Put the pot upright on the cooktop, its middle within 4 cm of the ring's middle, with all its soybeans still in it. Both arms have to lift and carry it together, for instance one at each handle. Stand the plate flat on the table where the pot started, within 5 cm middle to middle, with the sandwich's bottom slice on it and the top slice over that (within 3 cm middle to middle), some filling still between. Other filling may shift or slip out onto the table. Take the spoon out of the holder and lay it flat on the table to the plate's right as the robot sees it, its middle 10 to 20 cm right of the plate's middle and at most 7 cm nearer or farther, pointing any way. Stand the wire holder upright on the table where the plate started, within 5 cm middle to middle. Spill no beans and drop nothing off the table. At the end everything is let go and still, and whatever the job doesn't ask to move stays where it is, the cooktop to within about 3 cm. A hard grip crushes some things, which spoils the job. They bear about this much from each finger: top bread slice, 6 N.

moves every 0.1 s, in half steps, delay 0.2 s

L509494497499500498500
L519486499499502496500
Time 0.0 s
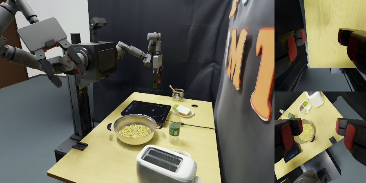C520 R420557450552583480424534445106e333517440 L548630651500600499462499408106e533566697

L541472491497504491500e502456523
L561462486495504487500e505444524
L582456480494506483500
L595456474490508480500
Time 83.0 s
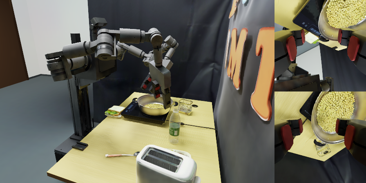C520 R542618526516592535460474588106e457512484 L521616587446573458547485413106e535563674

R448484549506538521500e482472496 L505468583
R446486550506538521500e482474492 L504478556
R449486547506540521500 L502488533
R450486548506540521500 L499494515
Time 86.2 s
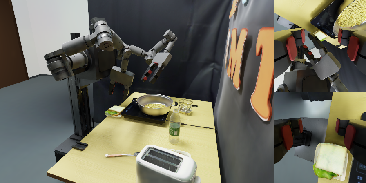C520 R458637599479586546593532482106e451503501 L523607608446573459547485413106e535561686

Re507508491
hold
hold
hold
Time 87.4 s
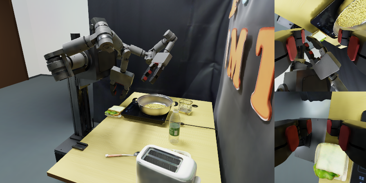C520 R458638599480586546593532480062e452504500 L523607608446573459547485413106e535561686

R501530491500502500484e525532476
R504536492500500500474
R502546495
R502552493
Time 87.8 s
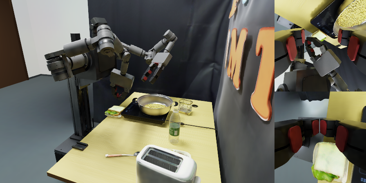C520 R459643598480586547592532479004e455508497 L523607608446573459547485413106e535561686

R500558496
R499562498
R500536500
R500510500
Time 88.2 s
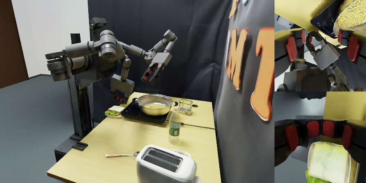C520 R459654597480586546592533479001e459515497 L523607608446573459547485413106e535561686

hold
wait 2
R496508495
R494516489
R490520485
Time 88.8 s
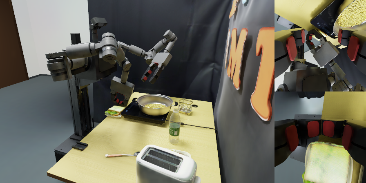C520 R459658597480586546592533479001e460518498 L523607608446573459547485413106e535561686

R489520481
R488510479
R492502477
R487502471497500503499
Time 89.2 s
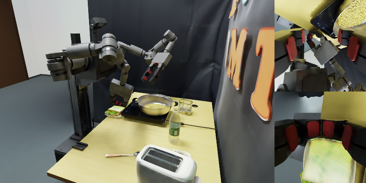C520 R457661593480586546592533480001e460518496 L523607608446573459547485413106e535561686

R483502466494500507499
R479500461490500508499
R480500458488498509499
R484502469492498507499e503504490
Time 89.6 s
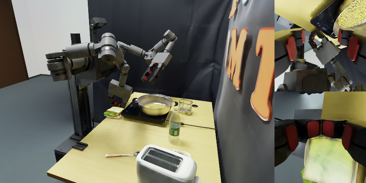C520 R454662587477587544591535479001e460518494 L523607608446573459547485413106e535561686

R488502479495500504499e503504490
R494500489
R499500496
hold
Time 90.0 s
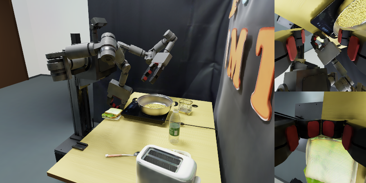C520 R451662581473588539590537477001e460517493 L523607608446573459547485413106e535561686

hold
R495500491496500501499
R490500485
R481500471495496504499
R472502459491492505499
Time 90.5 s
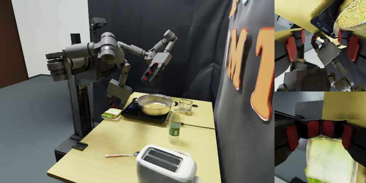C520 R450662580473589538590537477001e460517493 L523607608446573459547485413106e535561686

R461502453492480507499
R455500453496472506499
R449500442498464505499
R447500437498458505499
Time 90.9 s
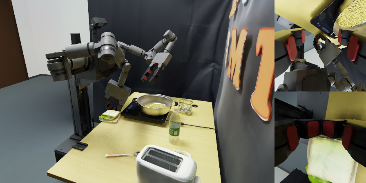C520 R444662571466589530591540484001e460517492 L523607608446573459547485413106e535561686

R451500426500454504499
R460500421501454504499
R469500416499454503499
R474500414498454501499
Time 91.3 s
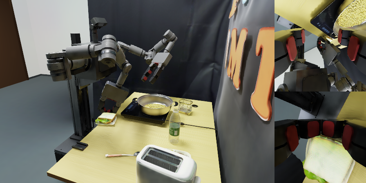C520 R434662557456588517590542513001e461520491 L523607608446573459547485413106e535561686

R484500410497454499499
R490500410495454498499e501506497
R499502411492454496499e502504506
R506504412490454495499
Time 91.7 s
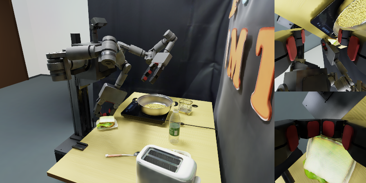C520 R429662539453588500580543542001e462521490 L523607608446573459547485413106e535561686

R515502413492456495499
R523502413493454494499
R528502421494458496499
R533500433497464497499e503506486
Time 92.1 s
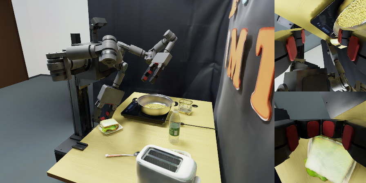C520 R431663521459589480564543564001e462520492 L523607608446573459547485413106e535561686

R537500446499474498499e507514472
R542500457500482500499
R556500460500492500499
R563500457
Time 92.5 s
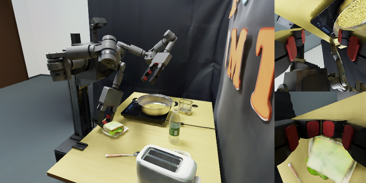C520 R438663507467589469548544576001e462521490 L523607608446573459547485413106e535561686

R570500453
R569500451
R569500451
R569500451
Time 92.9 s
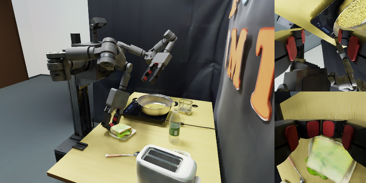C520 R452663498468589469546544577001e462523485 L523607608446573459547485413106e535561686

R561500456
R550500462
R522498483
R496498501
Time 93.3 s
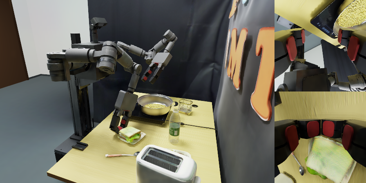C520 R466663488468589469546544577001e463527481 L523607608446573459547485413106e535561686

R481482513
R475466518
R481448513
R488434509
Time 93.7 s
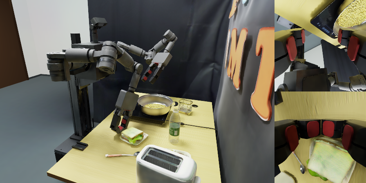C520 R465660488468589469546544577001e463526480 L523607608446573459547485413106e535561686

R491448505
R495466504
R498484501
R498496501
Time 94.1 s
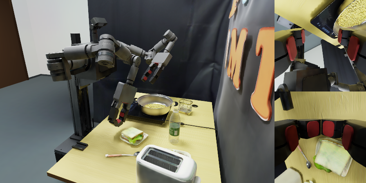C520 R463649490468589469546544577001e460518480 L523607608446573459547485413106e535561686

hold
hold
hold
hold
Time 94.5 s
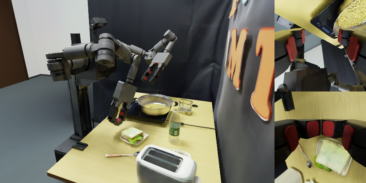C520 R462648490468589469546544577001e459517480 L523607608446573459547485413106e535561686

R497488497500500500540
R493478494500500500540
R486456484500500500540
R478438474500500500540
R465434447500500500540e448428468
R454436423500500500533e432420455
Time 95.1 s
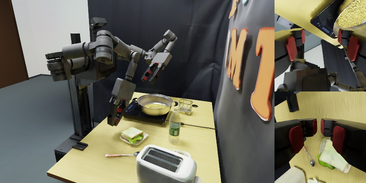C520 R460641488468589469546544577054e456512477 L523607608446573459547485413106e535561686

R447452409500502500530
R446464405500500500510
R454474415
R465478428
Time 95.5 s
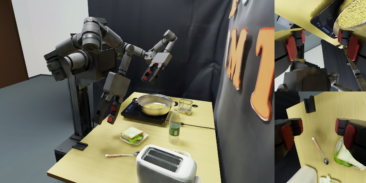C520 R450630472467589469546544577106e444499466 L523607608446573459547485413106e535561686

R476486451
R484490469e471484485
R493496488e485488499
R499498496
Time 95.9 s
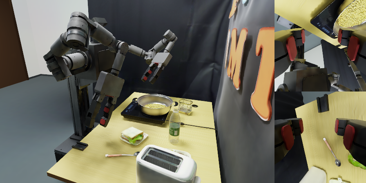C520 R443626459467589469546544577106e434495456 L523607608446573459547485413106e535561686

hold
hold
hold
hold
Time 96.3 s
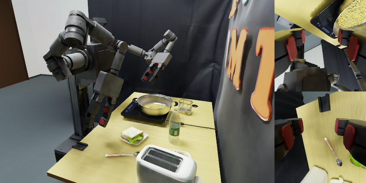C520 R442625458467589469546544577106e433494456 L523607608446573459547485413106e535561686

hold
hold
hold
hold
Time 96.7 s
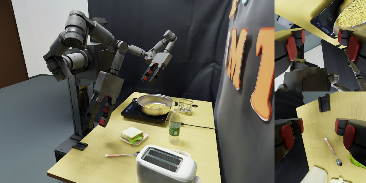C520 R442625458467589469546544577106e433494456 L523607608446573459547485413106e535561686

hold
hold
hold
hold
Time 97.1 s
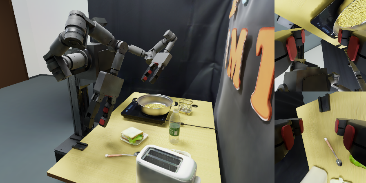C520 R442625458467589469546544577106e433494456 L523607608446573459547485413106e535561686

done
